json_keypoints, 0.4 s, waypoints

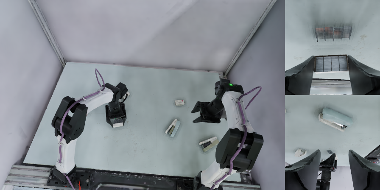R 313 -283 159, 0 21 -98, -100 -5 -1, 49. L 298 117 36, -9 -4 -100, 27 -96 1, 55. Camera -84 -28 938, 54 2 -84, 7 -100 2
{"right": {"points": [313.9, -308.1, 276.0, 348.1, -281.5, 158.9, 278.9, -285.1, 158.3]}, "left": {"points": [308.3, 121.9, 155.4, 307.6, 81.2, 36.5, 287.6, 153.4, 35.5]}}

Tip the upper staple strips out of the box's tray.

{"right": {"points": [314.0, -307.5, 275.7, 349.0, -280.8, 158.7, 279.0, -284.4, 157.9]}, "left": {"points": [303.3, 123.7, 162.7, 301.6, 84.5, 43.6, 284.5, 155.3, 42.8]}}
